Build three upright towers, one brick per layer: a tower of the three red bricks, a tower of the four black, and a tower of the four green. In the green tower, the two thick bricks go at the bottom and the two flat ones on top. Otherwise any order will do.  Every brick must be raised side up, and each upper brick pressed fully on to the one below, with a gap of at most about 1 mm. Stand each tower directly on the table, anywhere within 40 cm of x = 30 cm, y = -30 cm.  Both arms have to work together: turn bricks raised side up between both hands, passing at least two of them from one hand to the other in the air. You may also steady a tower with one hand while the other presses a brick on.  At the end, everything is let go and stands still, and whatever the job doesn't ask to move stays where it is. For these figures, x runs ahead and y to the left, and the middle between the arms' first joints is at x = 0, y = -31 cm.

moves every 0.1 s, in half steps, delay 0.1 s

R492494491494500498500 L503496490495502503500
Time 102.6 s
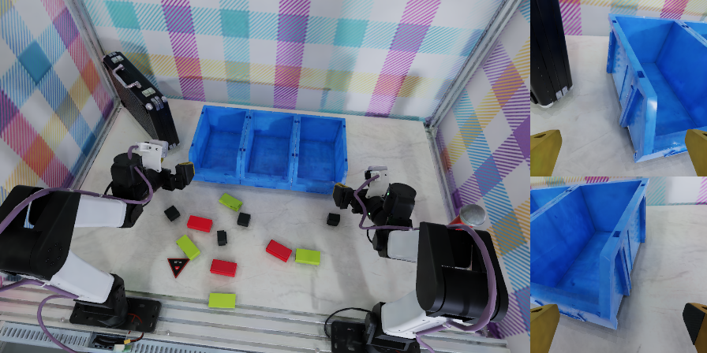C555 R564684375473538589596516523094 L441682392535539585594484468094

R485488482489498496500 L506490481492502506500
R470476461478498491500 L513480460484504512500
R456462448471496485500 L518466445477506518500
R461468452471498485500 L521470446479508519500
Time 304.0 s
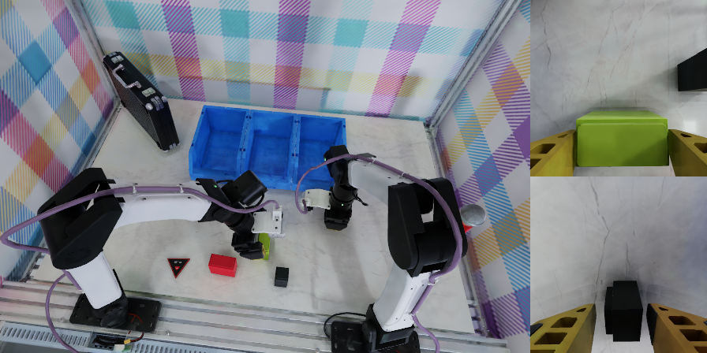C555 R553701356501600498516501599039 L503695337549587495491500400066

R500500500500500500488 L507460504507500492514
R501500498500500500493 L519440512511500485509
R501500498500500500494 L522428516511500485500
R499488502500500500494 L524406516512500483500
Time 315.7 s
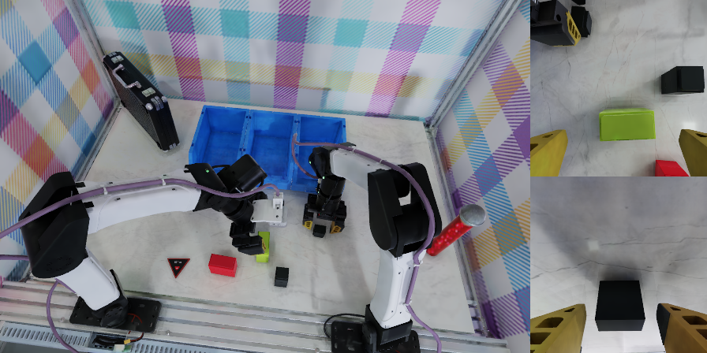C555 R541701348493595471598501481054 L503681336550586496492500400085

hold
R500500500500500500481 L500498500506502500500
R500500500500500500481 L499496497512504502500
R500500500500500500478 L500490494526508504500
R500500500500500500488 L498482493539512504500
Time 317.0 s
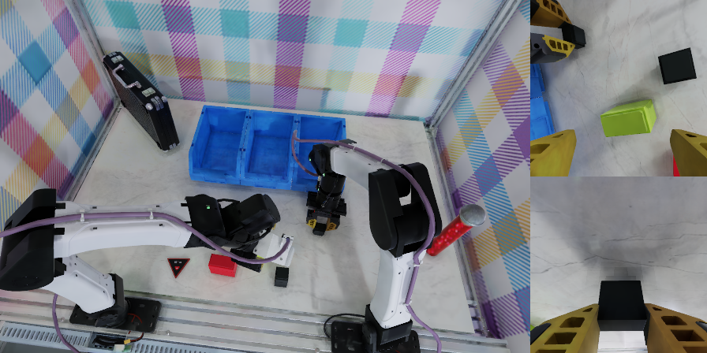C555 R540698349492595471598503480031 L504677328543586527469543415072

R462384463501530536500 L499462510565512500500
R454390454497534541500 L501460509565512500500
R466420462496526532500 L498464514549506497500
R463430452492526533500 L498462514550506495500
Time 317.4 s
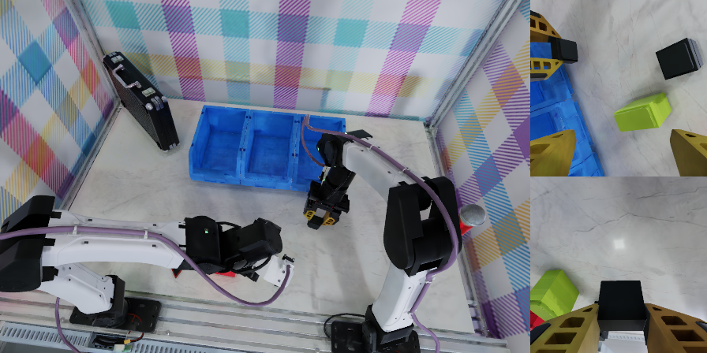C555 R535684347473593476593519469031 L504675325544578544458561433072

R458430449490530537500 L498460514552508494500
R465442457493524529500 L497464510544506495500
R460430460498528533500 L500460506545508496500
R453426458497530537500 L501456509551508493500
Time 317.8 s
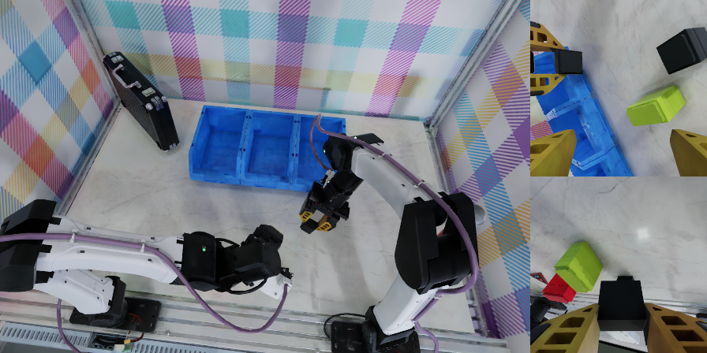C555 R530677341458588477585530457031 L505674324545570555452571449072

R461442464497524530500 L499462508542506494500
R451438470501526536500 L498462506545506496500
R445442474503528537500 L499456508549506492500
R451452476504522533500 L498462508542504492500
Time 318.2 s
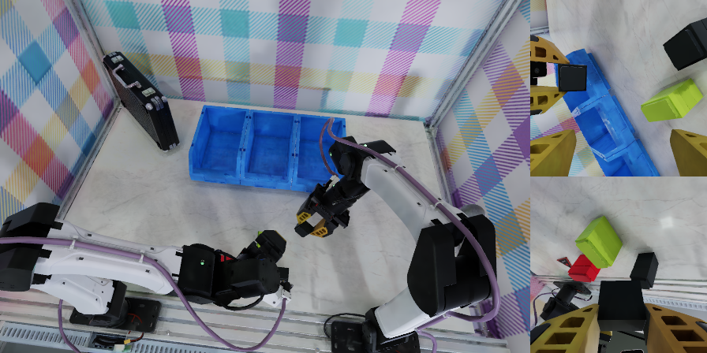C555 R526670335444581481574538445031 L506672322548560564448578466072

R446460485507518530500 L496460505546506494500
R446472493507514525500 L501452504549506492500
R455480496506510521500 L499456504540504492500
R470476503510506516500 L499454504544504493500
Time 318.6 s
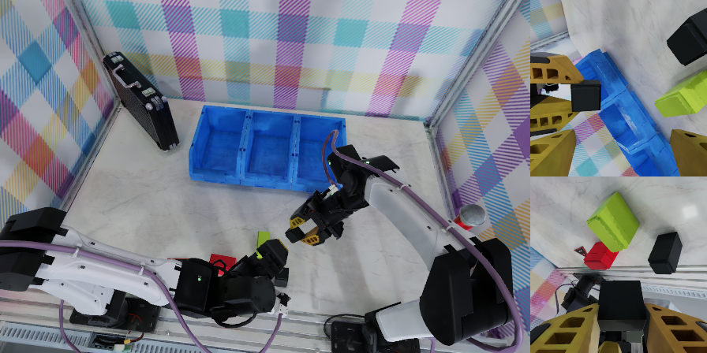C555 R520668331435574485565544438031 L506670320552549570443581486072

R480474510510504514500 L502452507549506492500
R485474508512502510500 L505462512546506494500
R486476504512500510500 L508466519538502493500
R489478503510498509500 L513468525528500490500
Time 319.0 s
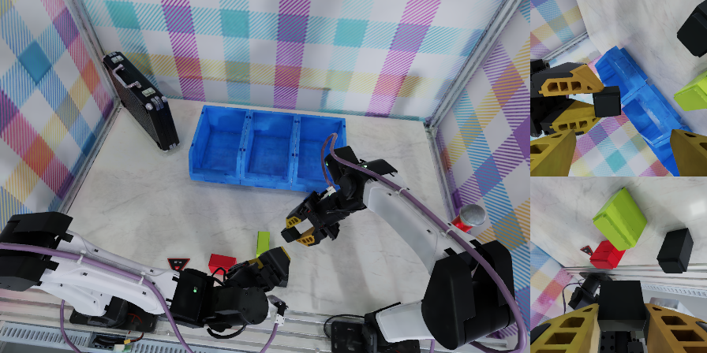C555 R518667331433573487561546436031 L508668320557536574442581506072

R492480499508498507500 L507478523521496492500
R494488500505498506500 L501488523514496494500
R496494501 L498492527510492495500
L498496533508492494500
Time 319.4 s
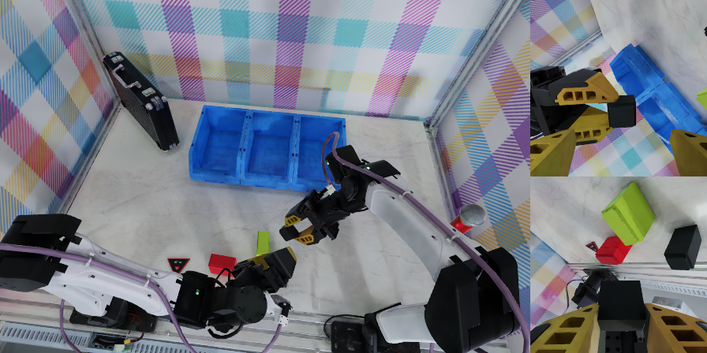C555 R517665331430571489560549437031 L511665320560529575444581514072

L496500532506492495500
L493498527504492495500
L491498520504494495500
L493498517504494495500
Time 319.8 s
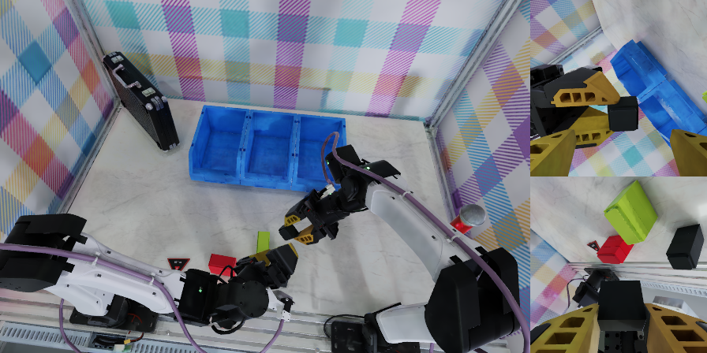C555 R517665331430570489560550437031 L511665322559527576443581515072

L493498517503494497500
L491500516501494496500
L491500516501494496500
L493500510
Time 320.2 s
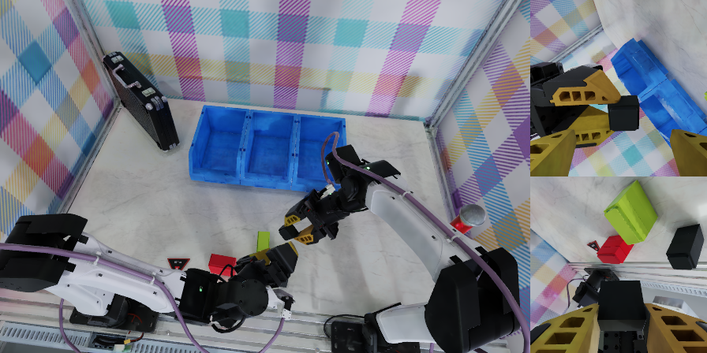C555 R517665331430570489560550437031 L511665323559527576444582515072

L496498507
L497496503
L497498503
hold
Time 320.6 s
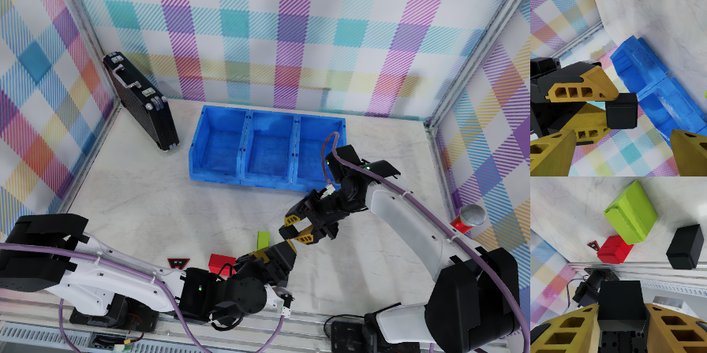C555 R517665331430570489560550437031 L511665324558525577445582514072

hold
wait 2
L503500505
L507502511
L518504523
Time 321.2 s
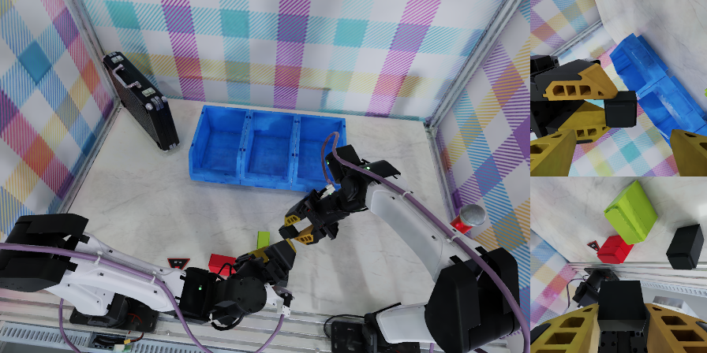C555 R517665331430570489560550437031 L510665324557525578445582514072

L525506527498504499500
L531506522497506497500
L536500513495510494500
L538494506495510494500
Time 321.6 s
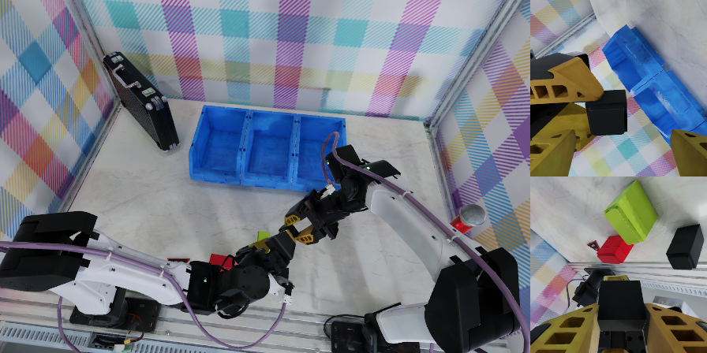C555 R517665331430570489560550437031 L510667330554526580443581512072

L539494504495510494500
L539490504496510492500
L539486504496510492500
L539486504498510493500
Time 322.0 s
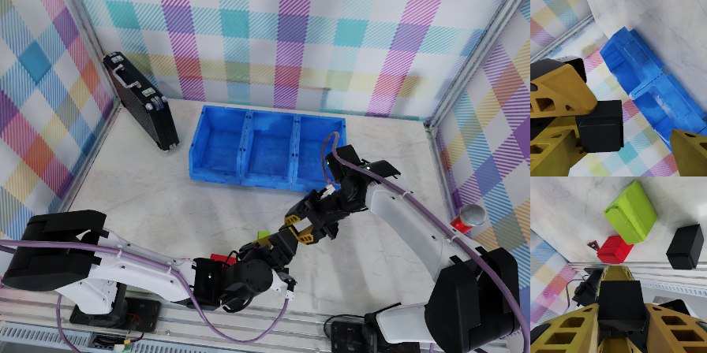C555 R517665331430570489560550437031 L512669333554527580442581512072

L539486504498510493500
L536486499498510493500
L531484495496508492500
L530482493497508491500
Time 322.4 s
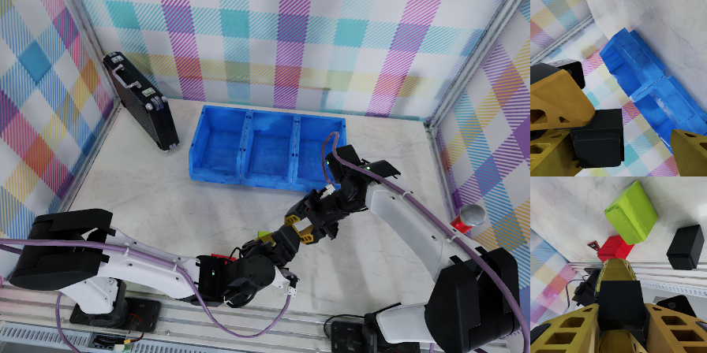C555 R517665331430570489560550438031 L514670334555527579442580513072

L528482492497508491500
L526484491496508492500
L526484491496508492500
L521486492497506495500
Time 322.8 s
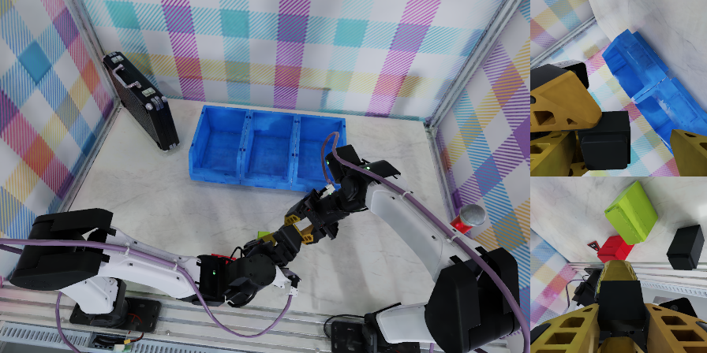C555 R517665331430570489560550438031 L515669334556526579443581513072

L514494494
L505500497
hold
hold
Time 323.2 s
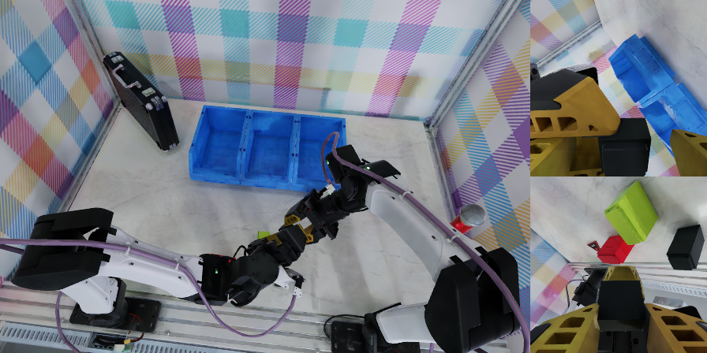C555 R517665331430570489560550438031 L517667334558526577445583513072

hold
hold
L500502500500500500467
L499502502500500500467
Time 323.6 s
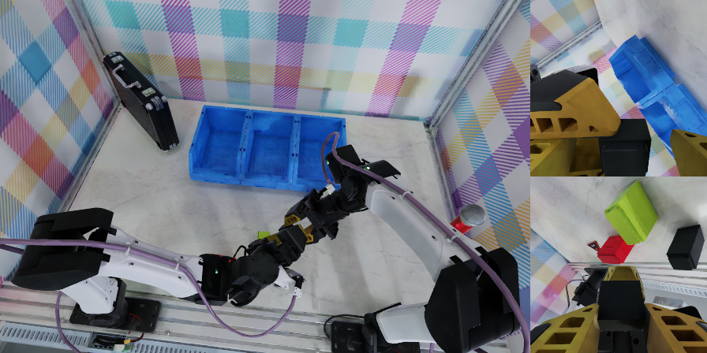C555 R517665331430570489560550438031 L517667334558526577445583513065

L499502502500500500467
L499504502500500500484
L499502502500500500491
L500500500500500500494
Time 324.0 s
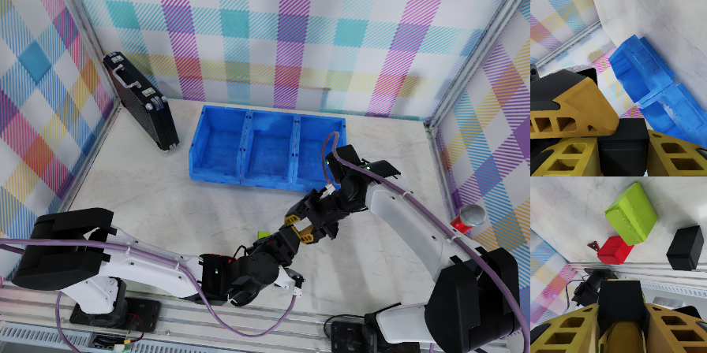C555 R517665331430570489560550438031 L517668334558526577445583513031

L500500500501500498494
L500500500501500498494
R500498500500500500526 L500500500501500498504
R502496501500500500526
R508490501500500500516 L495500494
